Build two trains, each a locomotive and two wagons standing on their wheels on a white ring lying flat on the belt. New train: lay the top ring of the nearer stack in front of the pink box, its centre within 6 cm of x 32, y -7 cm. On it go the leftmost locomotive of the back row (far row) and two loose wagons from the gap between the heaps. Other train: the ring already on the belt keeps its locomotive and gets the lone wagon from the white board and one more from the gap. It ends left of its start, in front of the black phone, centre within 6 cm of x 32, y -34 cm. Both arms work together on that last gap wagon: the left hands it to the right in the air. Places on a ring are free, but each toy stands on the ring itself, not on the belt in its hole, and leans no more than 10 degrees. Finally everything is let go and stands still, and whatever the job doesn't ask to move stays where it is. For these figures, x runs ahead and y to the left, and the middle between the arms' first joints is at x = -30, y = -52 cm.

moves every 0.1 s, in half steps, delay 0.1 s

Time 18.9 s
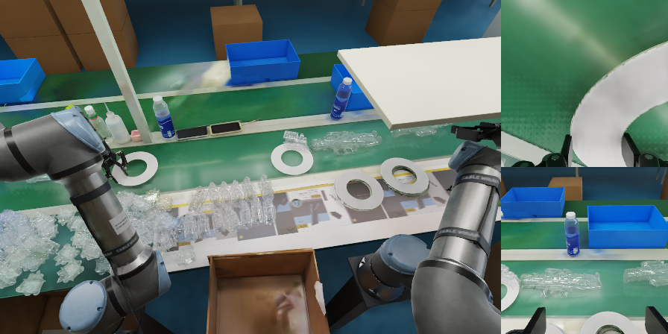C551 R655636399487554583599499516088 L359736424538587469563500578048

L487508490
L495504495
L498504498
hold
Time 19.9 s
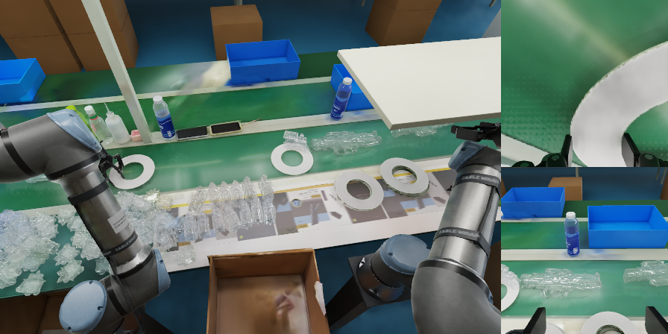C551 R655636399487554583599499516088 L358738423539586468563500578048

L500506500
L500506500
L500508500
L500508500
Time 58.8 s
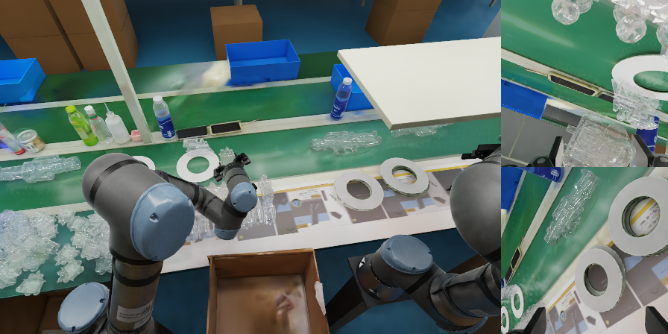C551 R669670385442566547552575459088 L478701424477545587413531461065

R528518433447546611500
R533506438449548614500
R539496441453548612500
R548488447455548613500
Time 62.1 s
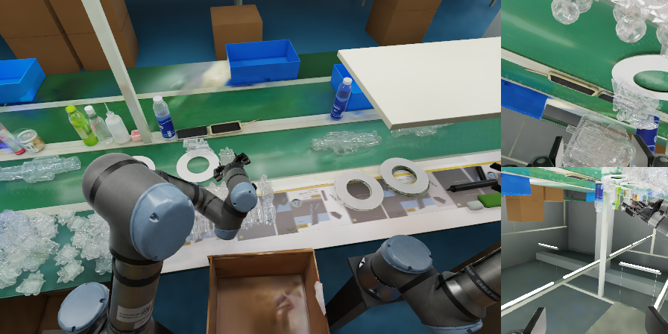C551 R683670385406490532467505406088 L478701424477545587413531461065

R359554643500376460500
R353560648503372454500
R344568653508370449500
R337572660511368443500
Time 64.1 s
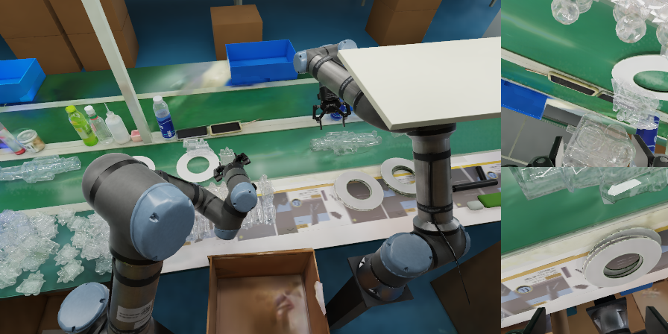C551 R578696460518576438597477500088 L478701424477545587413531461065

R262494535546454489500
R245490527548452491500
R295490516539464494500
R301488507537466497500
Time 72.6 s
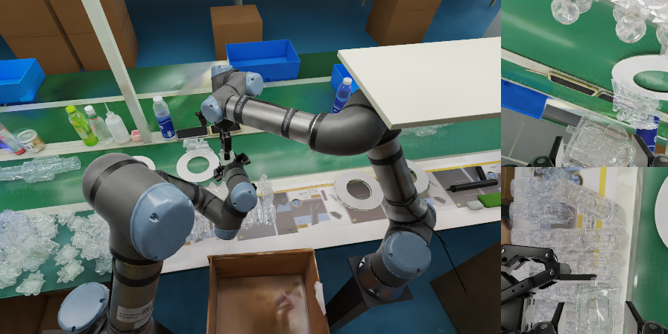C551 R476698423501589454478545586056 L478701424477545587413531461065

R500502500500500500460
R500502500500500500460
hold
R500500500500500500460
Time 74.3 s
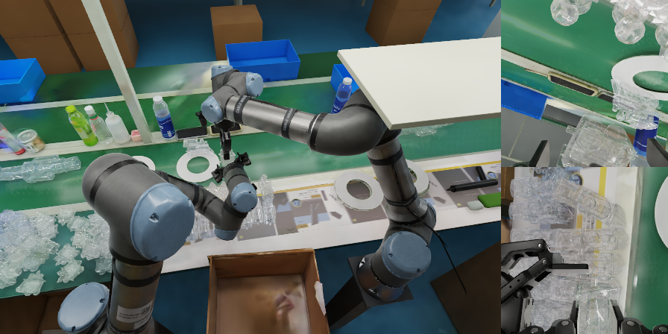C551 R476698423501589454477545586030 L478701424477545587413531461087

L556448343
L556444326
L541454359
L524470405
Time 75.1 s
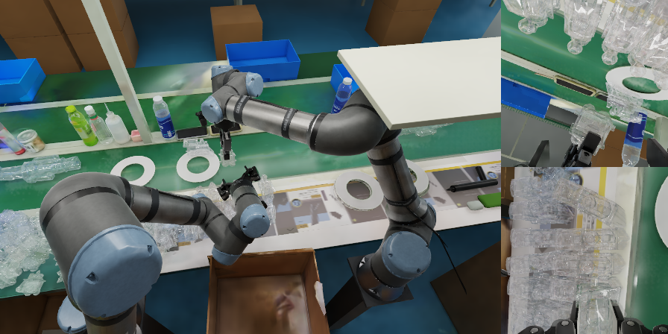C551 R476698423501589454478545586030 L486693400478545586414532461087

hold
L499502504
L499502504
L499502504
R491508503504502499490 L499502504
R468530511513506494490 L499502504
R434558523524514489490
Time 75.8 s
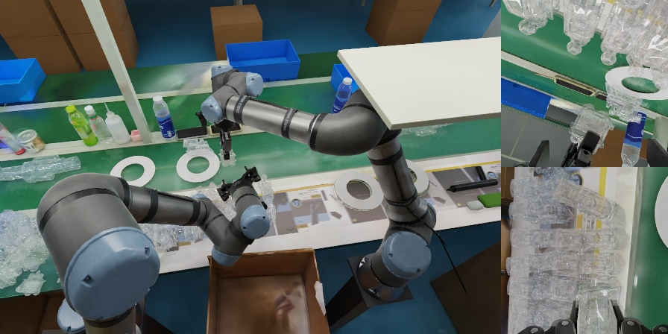C551 R475698423501589454478545587030 L485693400478545586414532461087

R394592533537524483490
R354616541549534483490
R326630543559544485490
R310634540562550489490
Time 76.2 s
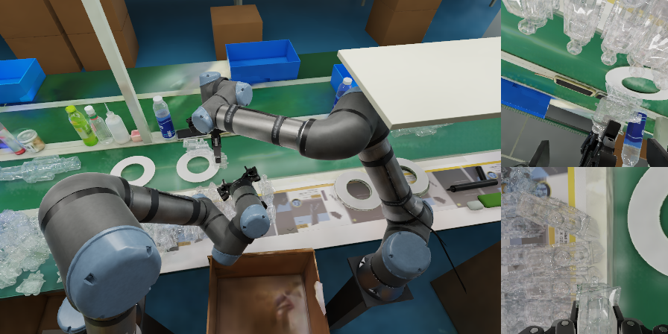C551 R462710427504595469490531594030 L485693400478545586414532461087

R311624533561552495490
R330606525555548500490
R366580516542538502490
R410554509528526504490
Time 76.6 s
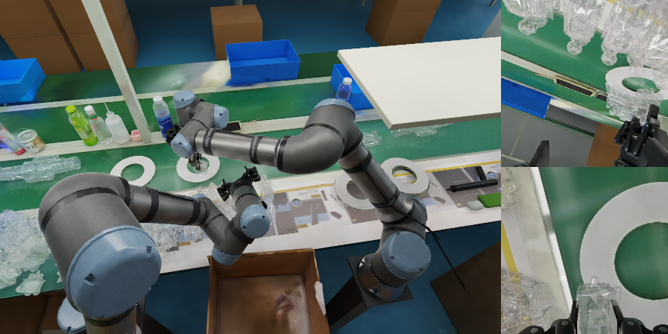C551 R441724431502600493511507599030 L485693400478545586414532461087

R447532504516516502490
R471518502510508501490
R486510502504504501490
R492506501
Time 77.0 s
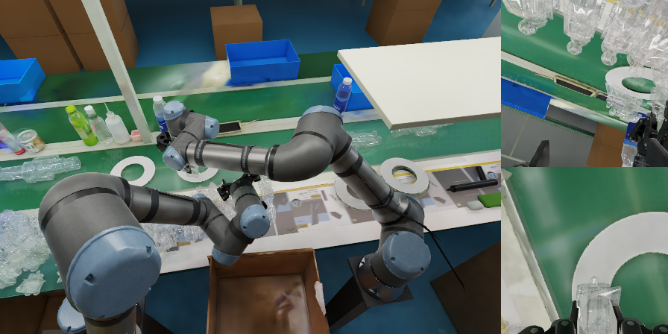C551 R435727431501600499517500599030 L485694400478545586414532461087

R496504501
hold
hold
hold
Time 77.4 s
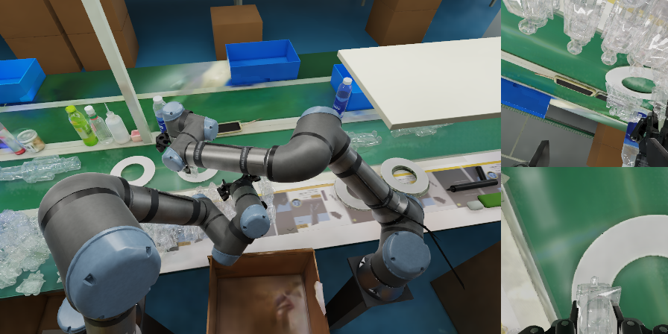C551 R434728431501600500517500598030 L485693400478545586414532461087

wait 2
R502502498
R502504498
R502506498
R502508498
R502508498
R502508498
R502508498
R502510498
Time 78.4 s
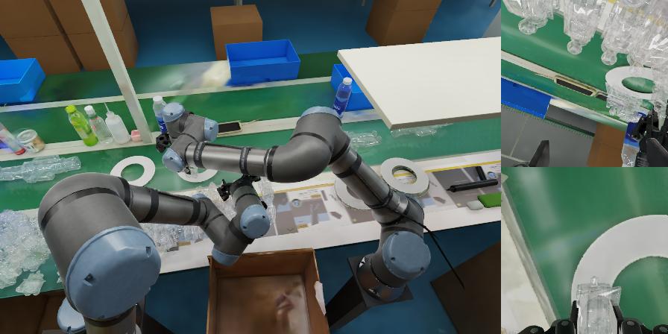C551 R434729431500600500517500598030 L485693400478545586414532461087

R502510498
R502510498
R502510498
R502510498
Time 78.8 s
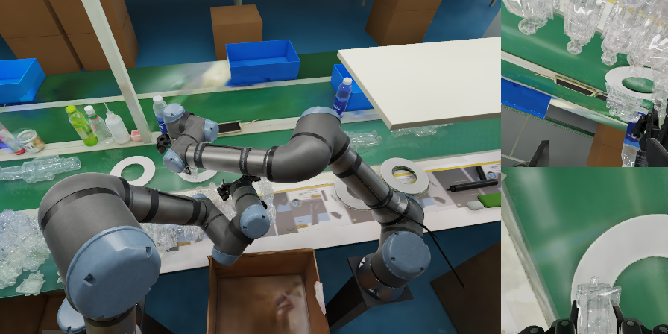C551 R434729431500600500517500598030 L485693400478545586414532461087

R502512498
R502512498
R502512498
R502510498
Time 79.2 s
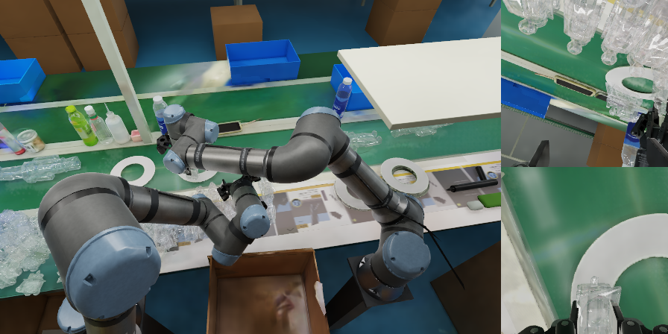C551 R434731431500600500517500598030 L485693400478545586414532461087

R502510498
R502510498
R502510498
R502510498
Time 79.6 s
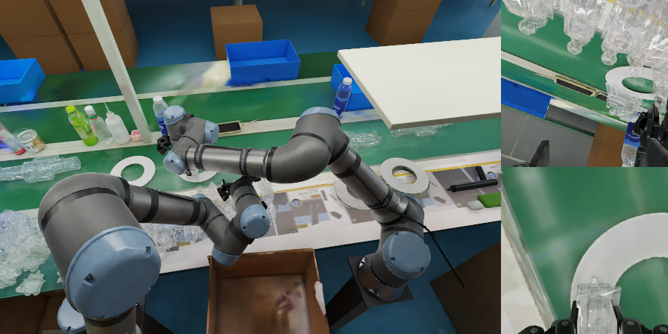C551 R434731431500600500517500598030 L485693400478545586414532461087

R502510498
R500500500
hold
R500498500
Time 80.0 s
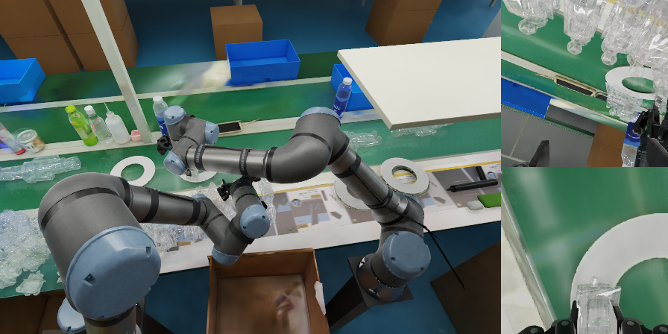C551 R434732431500600500517500598030 L485693400478545586414532461087

R500496498
hold
hold
hold
hold
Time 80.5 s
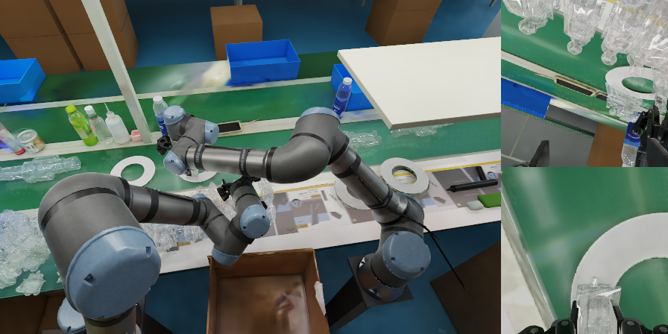C551 R434731431501600500517500598030 L485693400478545586414532461087

R500498500500500500522
R500500500500500500522
R500500500500500500522
R500500500500500500522
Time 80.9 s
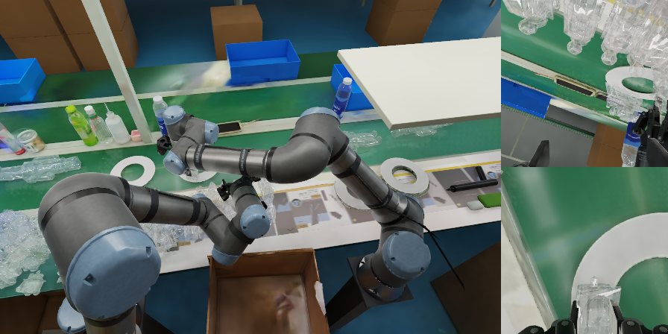C551 R434731431501600500517500599037 L485693400478545586414532461087

R500490500500500500515
R500478500
R500456500
R500436500
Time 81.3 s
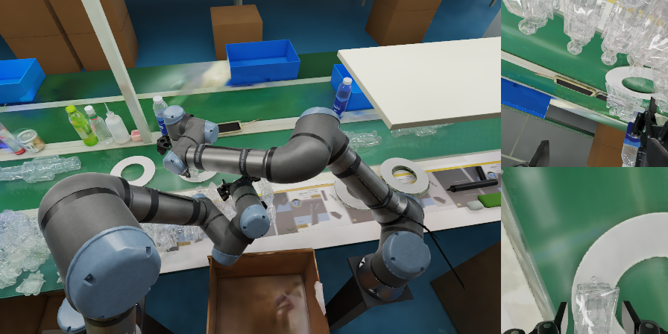C551 R434730431501600499517500599052 L485693400478545586414532461087

R500430500
R500432500
R507434497501514496500
R511436496501528490500
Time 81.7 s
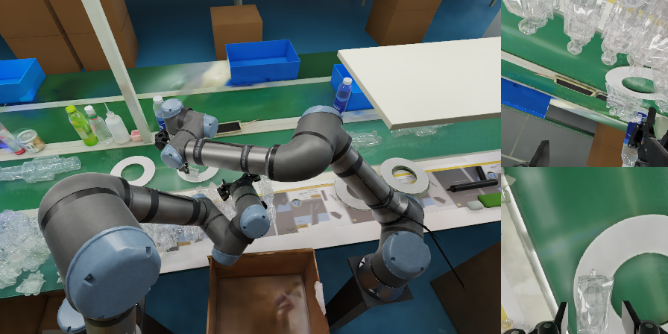C551 R434722431501600499517500598052 L485693400478545586414532461087

R517436492502540486500
R520434491505548482500
R517450492504538486500
R511464494503528490500
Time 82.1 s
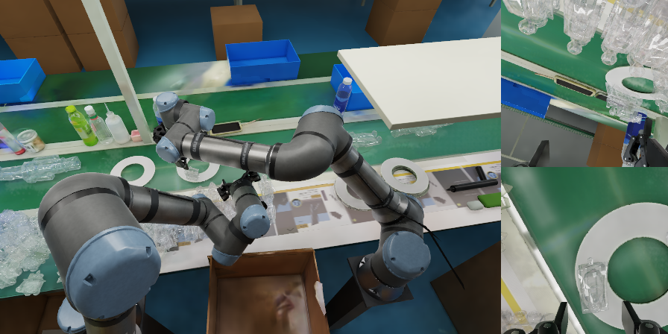C551 R436715430507600500533498594052 L485693400478545586414532461087

R507480497501516494500
R504490499501508496500
R502496498
hold
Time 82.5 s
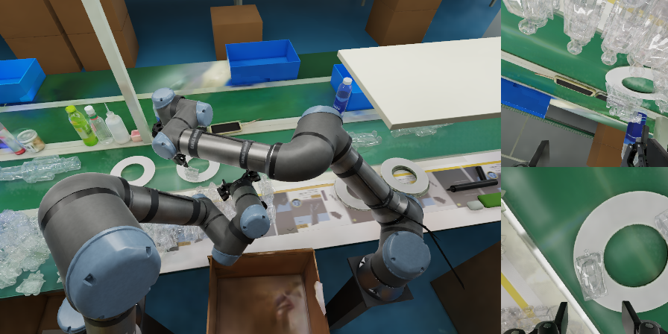C551 R437712429509600500539496592052 L485693400478545586414532461087

R500504500
R500504500
hold
R516498513500506498500
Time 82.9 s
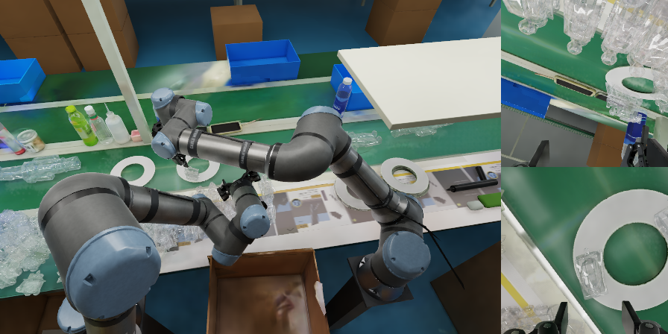C551 R437712429510600500540496592052 L485693400478545586414532461087

R564486546501522494500
R632470588500548484500
R715450633502574474500
R691452615501566478500
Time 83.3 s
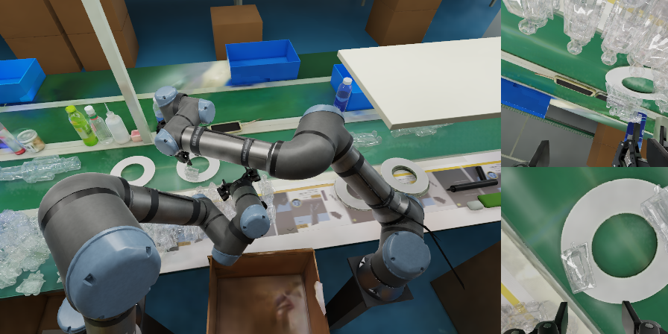C551 R446711436514599499550494586052 L485693400478545586414532461087

R744440629504582470500
R686452592503562478500
R738440602504576470500
R685452574503558478500
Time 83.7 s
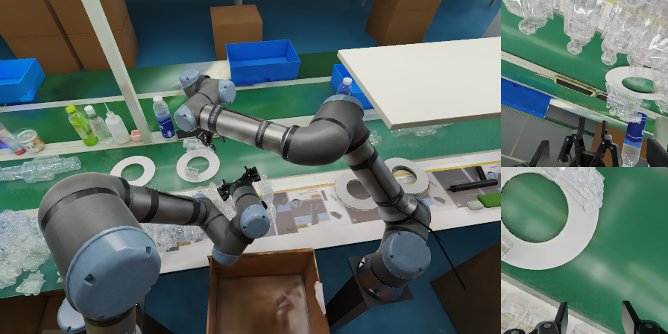C551 R472705450524597494573486567052 L485693400478545586414532461087

R731440579504572472500
R754434572505578468500
R706444555504564474500
R703444546504562474500
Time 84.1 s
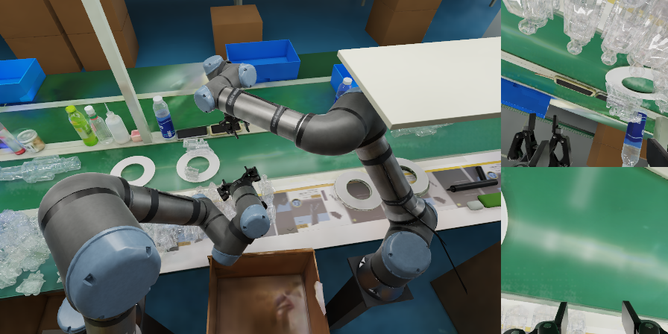C551 R499698459533594487587476543052 L485693400478545586414532461087

R659454530503548480500
R614466519502534486500
R573478511501522490500
R542486506501512494500
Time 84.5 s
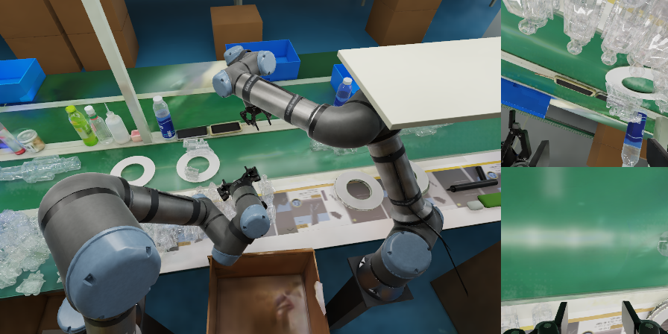C551 R517694463537591482591468526052 L485693400478545586414532461087

R522492503502506498500
R512494502
R506494501
R504496501
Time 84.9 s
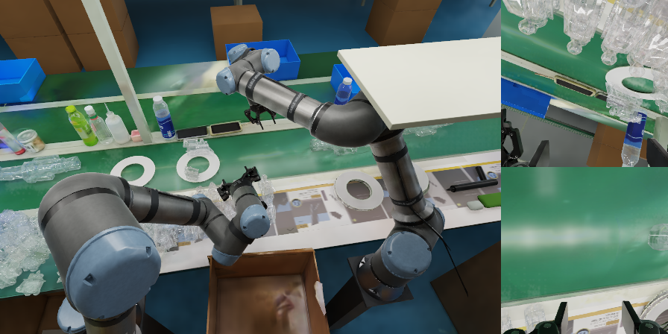C551 R519693463538591481591467524052 L485693400478545586414532461087

hold
hold
hold
hold
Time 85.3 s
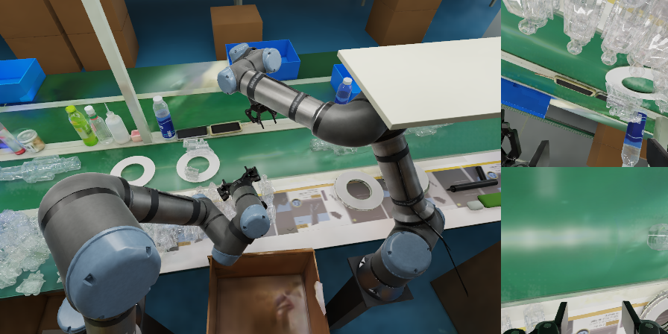C551 R519693463537591482592467523052 L485693400478545586414532461087

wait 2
L493502507500498502500
L467504529495494505500
L426510560487488508500
L377516595478480511500
L320522621468472511500
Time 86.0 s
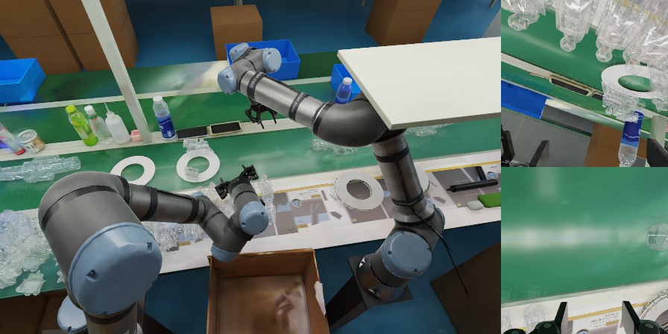C551 R519693463537591482592467523052 L480695404474548584414528457087

L266528635460464512500
L304522606466470509500
L267526601461466506500
L234528588457462502500
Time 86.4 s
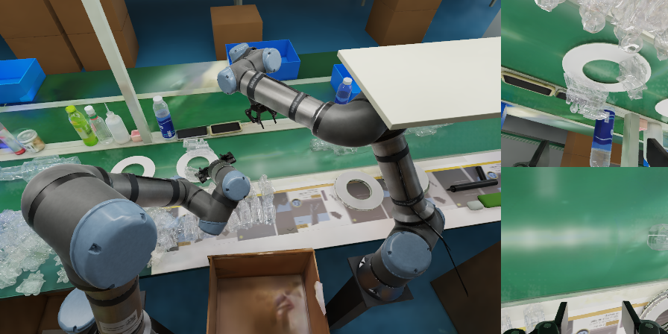C551 R519693463537591482592467523052 L456698419461558572420517443087

L282522565466470499500
L246524551460464496500
L223524529457462492500
L277518517465468491500
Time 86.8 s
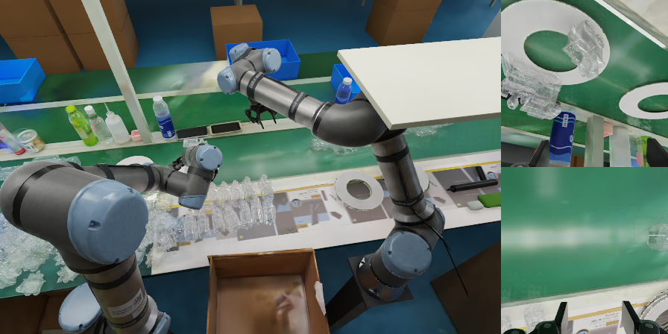C551 R519693463537591482591467523052 L426701427451568555429506430087

L256520496464466486500
L255518476464464483500
L249518459464462481500
L263516447467464479500
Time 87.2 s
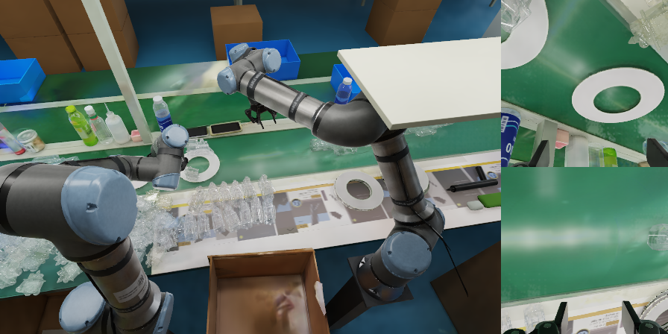C551 R519693463537591482591467523052 L396704427449578535441497420087

L298512442473468480500
L350506449480476483500
L404502465488484488500
L446500480493490493500
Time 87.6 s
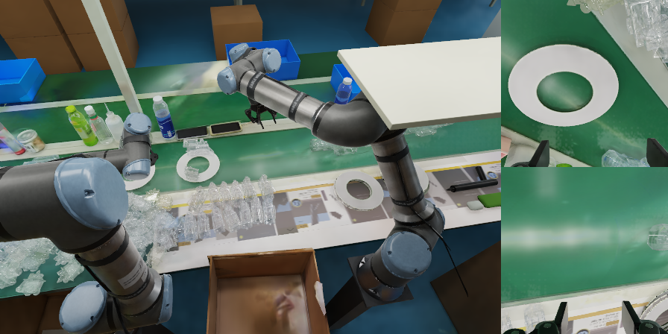C551 R519693463537591482592467523052 L373706421452585520451492413087

L473498490497496495500
L488498496
L494498499
L498496500
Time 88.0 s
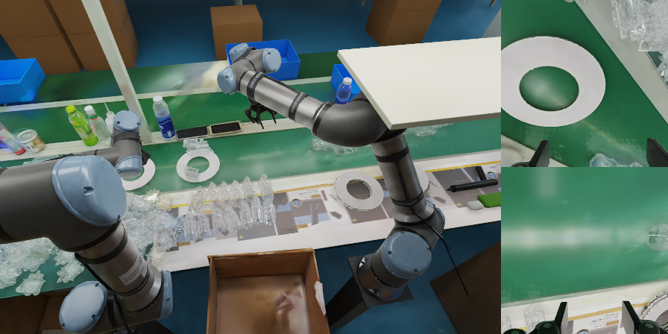C551 R519693463537591482592467523052 L370706419453586517452492412087

hold
L490498497500498498500
L466500485497494495500
L429504463491486491500
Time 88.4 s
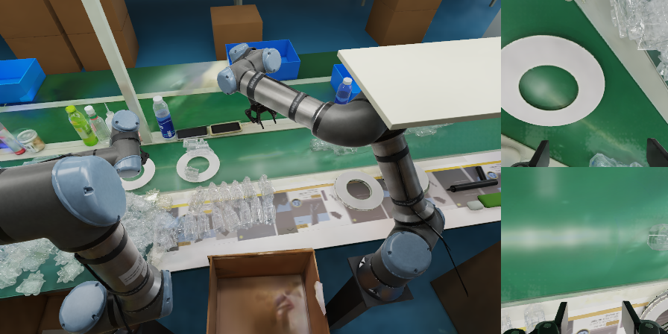C551 R519693463537591482592467523052 L369706419453587517453492412087

L386506437487478482500
L349506403482468473500
L321506370481460465500
L308504338482454457500
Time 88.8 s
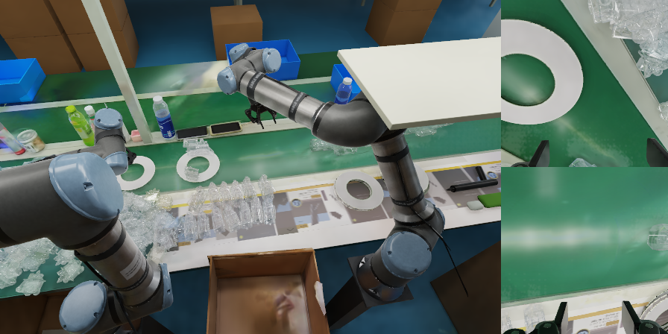C551 R519693463537591482591467523052 L354706411459591507461490408087

L350502366487462466500
L355498347490458460500
L366492330494454457500
L369486307497448451500
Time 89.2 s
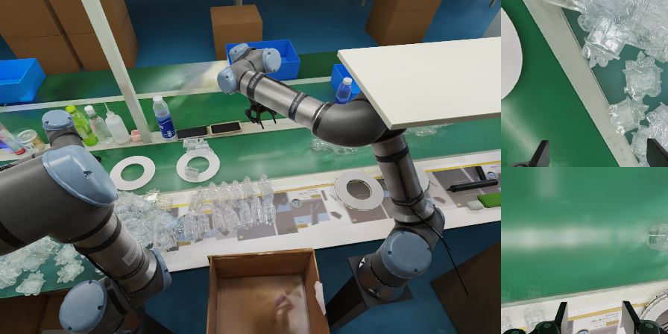C551 R519693463537591482591467523052 L335706393475597496476490403087

L379480292504444448500
L399474293510444449500
L422472306513446453500
L442470332516450460500
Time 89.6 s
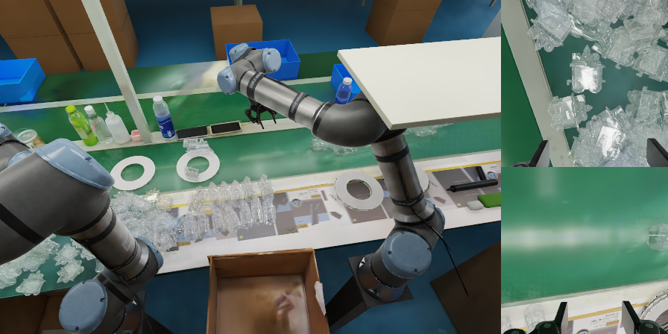C551 R519693463537591482592467523052 L320704368497600494497494400087

L460474363515458468500
L474478401511468477500
L485486437508480485500
L493492465505488493500
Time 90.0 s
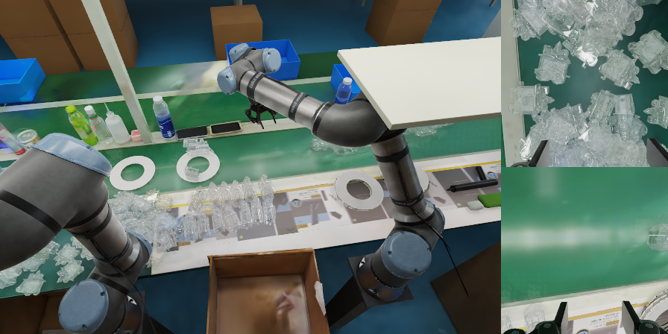C551 R519693463537591482592467523052 L315701352510599500513499401087

L496496483503494496500
L499498492
hold
hold
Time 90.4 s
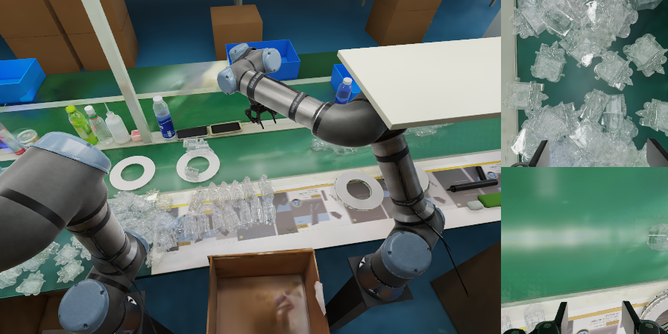C551 R519693463537591482592467523052 L315700350512599502516500401087

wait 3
L500504500
L501506496498492502500
L501512490495484503500
L504518484493472505500
L506522477489460508500
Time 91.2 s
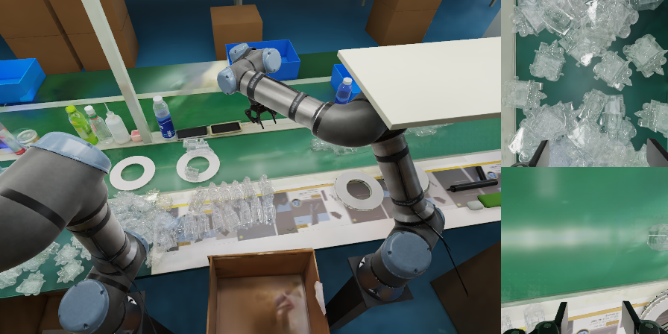C551 R519693463537591482592467523052 L315701349511599501520499402087

L506526471486450512500
L508530463485440516500
L508534459485430518500
L509538453485422522500
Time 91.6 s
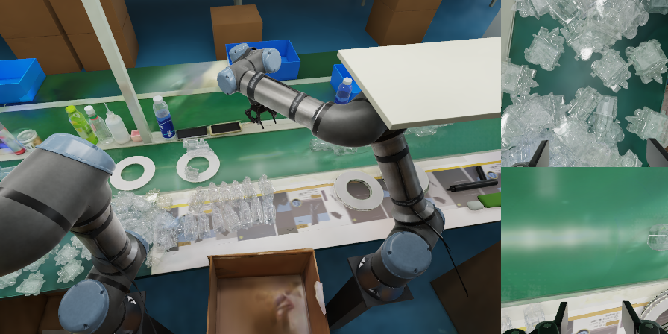C551 R519693463537591482592467523052 L316704346506600497540495409087

L512540449484416524500
L512540447486412526500
L514540445488408528500
L514538444489408531500
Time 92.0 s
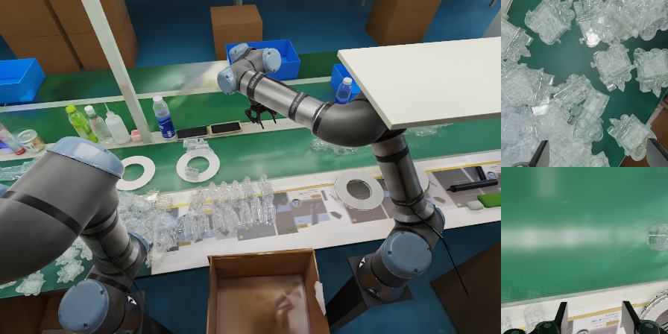C551 R519693463537591482592467523052 L317709340498600492570495428087

L516536444491408531500
L516534444493410533500
L518532446495412534500
L518528448497418532500
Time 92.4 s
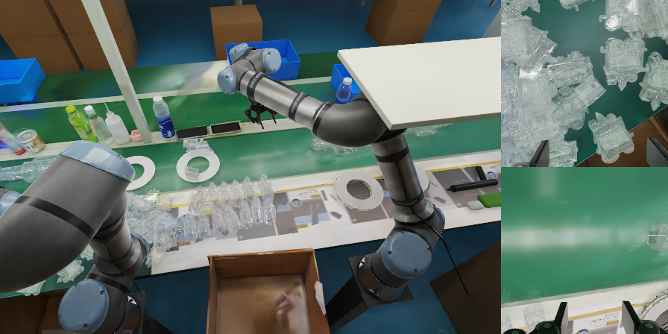C551 R519693463537591482592467523052 L319713333489598485591504460087

L517526452498424530500
L516522458500432528500
L514518464500442524500
L513514470501452520500
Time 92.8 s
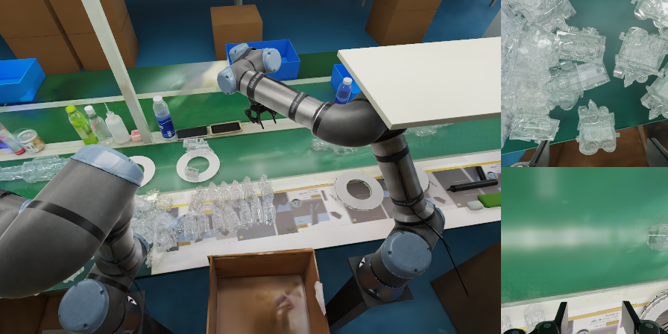C551 R519693463537591482592467523052 L321716327483596480598515489087

L509510479502466514500
L506506487501478510500
L503504492501488506500
L501502496499494504500
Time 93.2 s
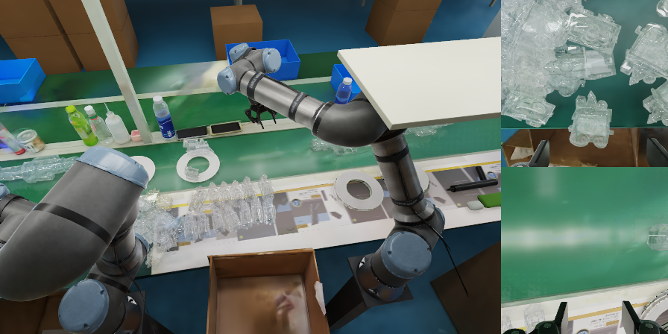C551 R519693463537591482592467523052 L322718325480595478598521503087

hold
hold
L496514497
L489544490
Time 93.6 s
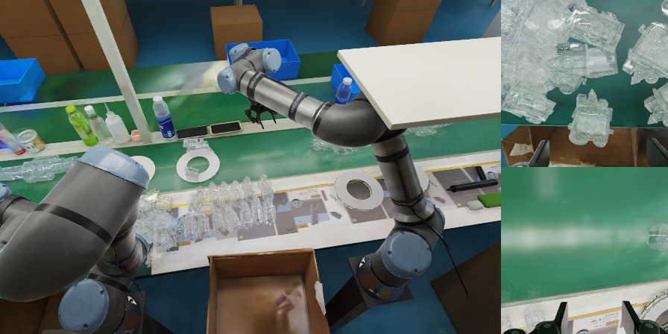C551 R519693463537591482592467523052 L322718325479595478597522504087

L484572483
L483578481
L488564484
L492542489
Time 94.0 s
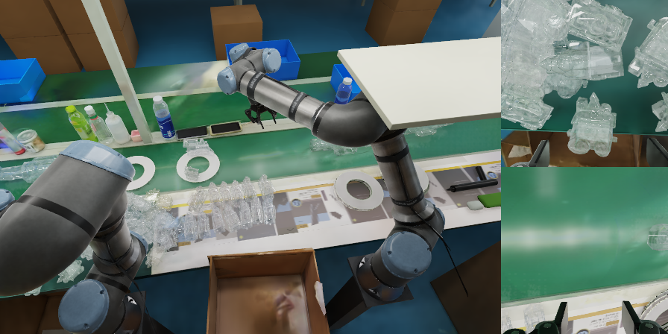C551 R519693463537591482592467523052 L321725323479595477597523504087

L497524493
L498512498
L498506500
hold
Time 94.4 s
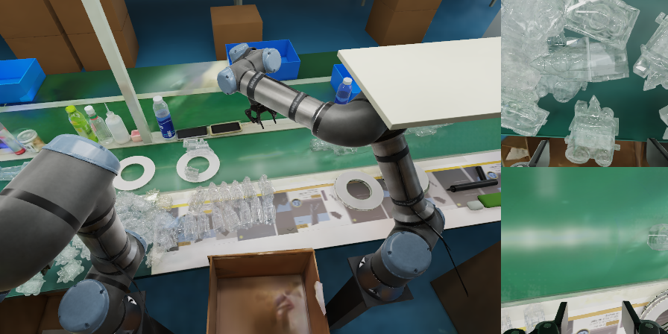C551 R519693463537591482592467523052 L320728322479595477597523504087

hold
hold
hold
hold
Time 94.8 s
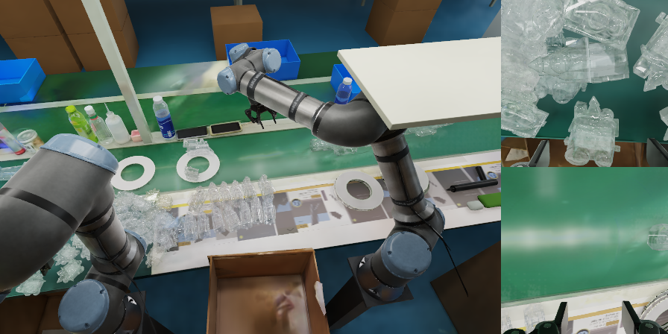C551 R519693463537591482592467523052 L320729322479595477597522504087

hold
L500500498500500500479
L500502498500500500479
L500504498500500500479
L499506496
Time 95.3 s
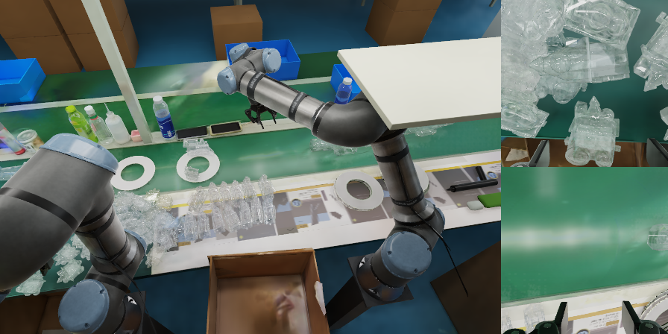C551 R519693463537591482592467523052 L320729322479595478597522504077

L499506496500500500490
L501508496
L501508496
L501510496
